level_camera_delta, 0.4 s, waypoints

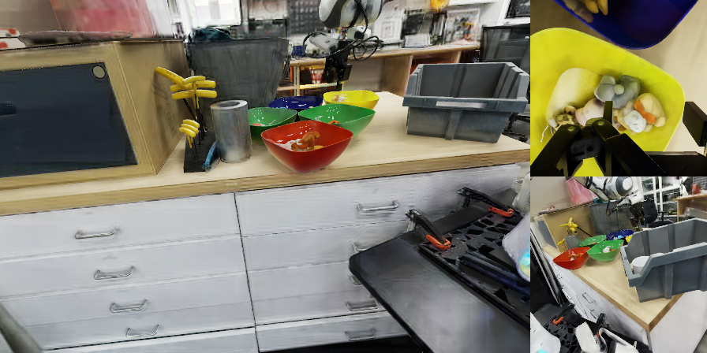R 256 186 1054, -8 97 22, -30 -23 93, 67. Camera 309, -4 48 88, 100 8 0

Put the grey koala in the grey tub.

R508503494497504500499
